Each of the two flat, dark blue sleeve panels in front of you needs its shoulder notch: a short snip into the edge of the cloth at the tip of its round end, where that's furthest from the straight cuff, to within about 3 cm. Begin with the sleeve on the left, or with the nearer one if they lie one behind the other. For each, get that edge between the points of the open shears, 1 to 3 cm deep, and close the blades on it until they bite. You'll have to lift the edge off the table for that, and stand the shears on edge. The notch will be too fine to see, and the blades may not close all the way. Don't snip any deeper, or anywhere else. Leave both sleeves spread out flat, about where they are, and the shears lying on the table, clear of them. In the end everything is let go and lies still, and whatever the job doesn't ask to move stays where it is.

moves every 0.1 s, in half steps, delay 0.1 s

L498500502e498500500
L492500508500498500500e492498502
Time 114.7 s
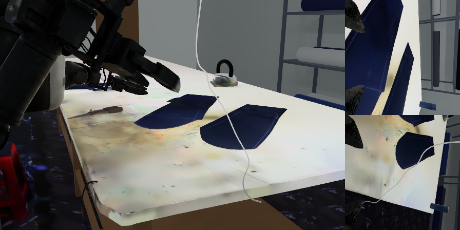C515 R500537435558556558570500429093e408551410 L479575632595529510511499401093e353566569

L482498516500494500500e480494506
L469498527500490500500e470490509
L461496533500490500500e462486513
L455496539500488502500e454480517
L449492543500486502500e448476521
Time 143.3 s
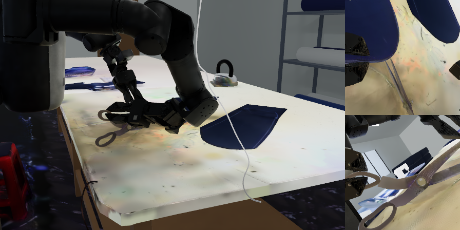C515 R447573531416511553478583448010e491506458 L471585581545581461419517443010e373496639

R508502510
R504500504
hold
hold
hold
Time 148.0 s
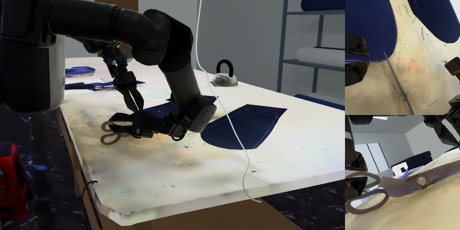C515 R448582531417511554488592462010e490512456 L471586581545581461420518443009e373497639

R498522486494496496492
R498522486496498496492
R498522484496498496492
R498522484496498496492
R498522486496498494492
R498522486496498494492
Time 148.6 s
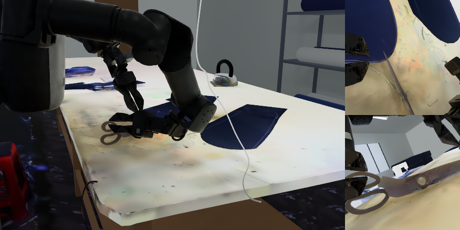C515 R448582531417511554488592462010e490512457 L471586581545581461420518443009e373497639

R498522486496496496492
R498522486496496496492
R498522486496498496492
R498522486496498496492
R498522486496498496492
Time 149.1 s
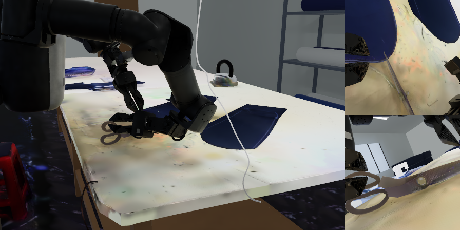C515 R448582531417511554488592462010e490512457 L471586581545581461420518443009e373497639

R498522486494498496492
R498522486494498496492
R498522486496498494492
R498522486496498494492
R498522486496498496492
R498522486496496496492
R498522486496496496492
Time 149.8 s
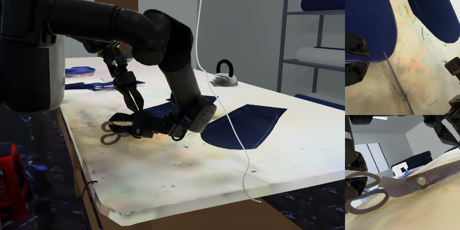C515 R448582531417511554488592462010e490512456 L471586581545581461420518443009e373497639

R498522486494498494492
R498522486494498494492
R498522486496498496492
R498522484496498496492
R498522486496496496492
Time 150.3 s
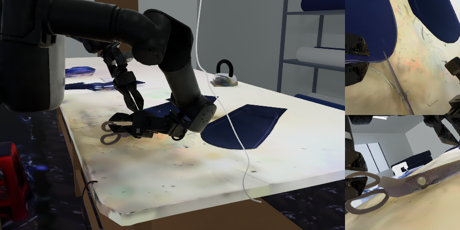C515 R448582531417511554488592462010e490512457 L471586581545581461420518443009e373497639

R498522486496496496492
R498522486496498496492
R498522486496498496492
R498522486496498496492
R498522486496498496492
R498522486496498496492
R498498494494498498492 L500506500500500500516
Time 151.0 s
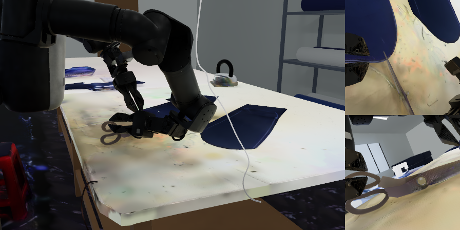C515 R448582531417511554488592462010e490511457 L471586581545581461420518443009e373497639

R500474504492500502492 L500510500500500500516
R502462508484500510492 L500508500500500500512
R504458512480504516492 L500502500
R490472490482502510492 L500484500
R479480468486500506492 L500470500
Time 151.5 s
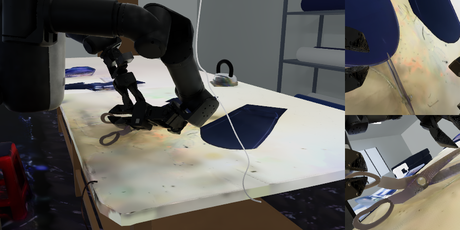C515 R447574531416512553480584450010e491507455 L471587581545581462420517443024e375497639

R479488446496504504492 L516470486
R487494438502508498492 L533480473498498498500
R514500420504518496492 L555484453
R538496411504528498492 L569484441498498498500
R562498415502534498492 L584486426498496498500
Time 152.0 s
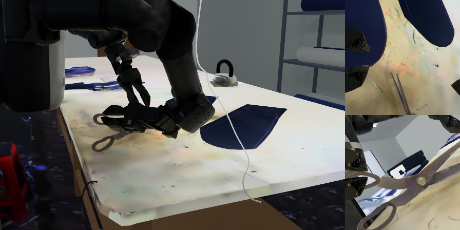C515 R448573514423512563474584453010e489502437 L481581573546580461421517441024e386495637

R572498425502536498492 L590492420498496498500
R583498440502536498492 L596496416
R589502444500534500492 L594502418498498498500
R597502456498532500492 L594506416498496498500
R599504462498530500492 L594510414498496498500
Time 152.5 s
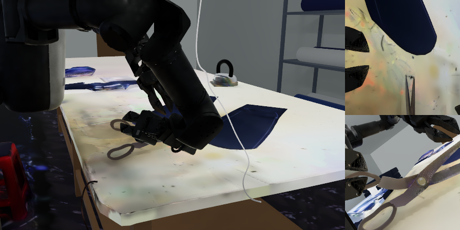C515 R470572498446512583462585463010e481501419 L504581553549578462424517437024e414497626

R587502476498524502492 L594516416498496498500
R572504484498518502492 L592520416496496498500
R552504497498512502492 L590524418
R536504503498506502492 L588528420496496498500
R518502504e513496524 L573528432
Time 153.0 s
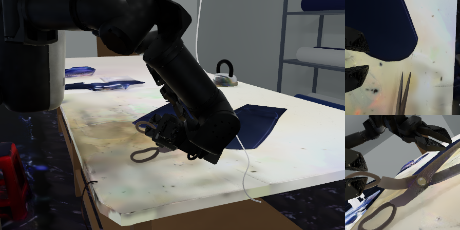C515 R486572495458512590454583468010e482502419 L528586533552576462427518434024e435502608

R506502502e510492516 L559528445498496498500
L545520461
L531518469
L514508484
L502504494
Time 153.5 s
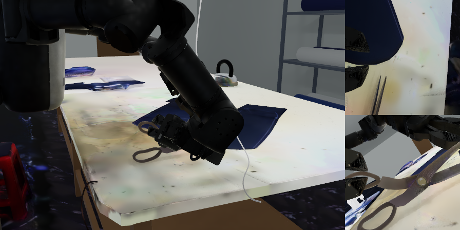C515 R487573495458512590454583468010e483502422 L538591523554575462428518433024e442507594

hold
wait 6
R502500502 L500518498500498500500
R504500504 L498534494
R506502504502500502492 L496534496
R506502504 L498524498
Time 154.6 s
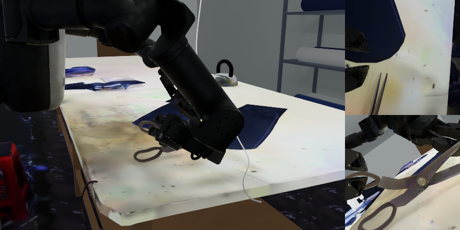C515 R488572496459511591454583469010e484502423 L537596522554576463428517432024e442509593

R502504502 L502512500
R500502502 L500510500
R500502500
hold
hold
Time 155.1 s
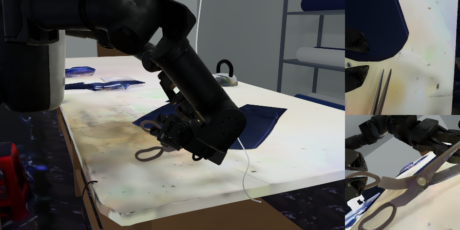C515 R488573496459511590454583469010e484502424 L537598523554576463429517432024e442511592

hold
hold
L500500500500500500485
L500502500500500500485
L500490500500500500488
L500476500
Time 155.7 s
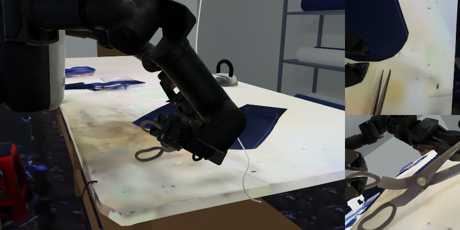C515 R488573496459511590454583469010e484503424 L537598523554576463428518432010e442510592

L502458500
L506448502
R510500504 L506454502
R520500508 L504464502e496494510
R532500515e517502544 L502480502e496502508
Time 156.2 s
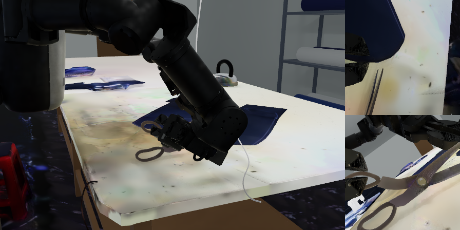C515 R490573497458511590453583469010e485503427 L537589522554576463428518433010e443506593

R538502517e521506552 L502490500
R534504515
R528504511
R518504506
R514502506
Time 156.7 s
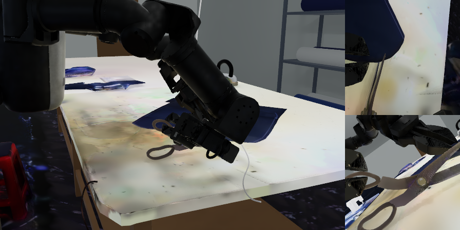C515 R497573500458511590454583469010e488505435 L538588522554576463428518432010e442506594

R508500502
hold
hold
hold
R498506498504500496492 L500504500
R494514494506500490492 L500508500
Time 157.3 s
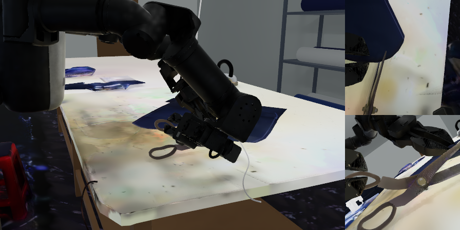C515 R498573501458511590454583469010e488506437 L537588522554576463428518432010e442506594

R488524492506500486492 L500510500
R486528490506500482492 L502510502
R488530490508498482492 L500510502
R490532492508498484492 L500510500
R492528494502498492492 L500508498
